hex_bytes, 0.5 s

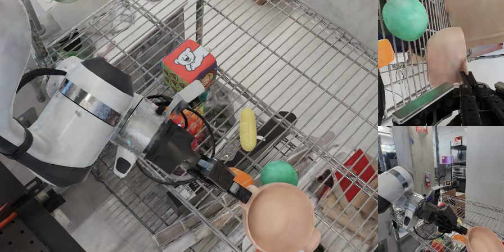R 85 723 251, 83 32 -46, 16 -92 -35, 4. Camera 837, 0 89 46, 100 0 0

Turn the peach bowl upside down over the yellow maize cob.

8F78876FC88F87CC6BFFF
